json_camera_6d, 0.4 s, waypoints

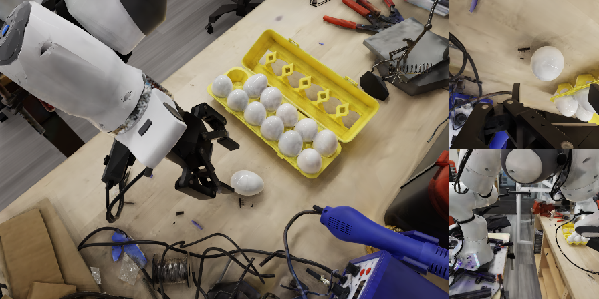R 11 32 515, 63 42 66, 13 -89 45, 76. Camera 554, 1 -45 -89
{"arm": {"position": [0.011, 0.032, 0.515], "rotation": [-0.768, 0.197, 0.609, 0.127, -0.885, 0.448], "gripper": 0.076}}

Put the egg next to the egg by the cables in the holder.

{"arm": {"position": [0.031, 0.056, 0.554], "rotation": [-0.760, 0.185, 0.624, 0.148, -0.884, 0.443], "gripper": 0.076}}
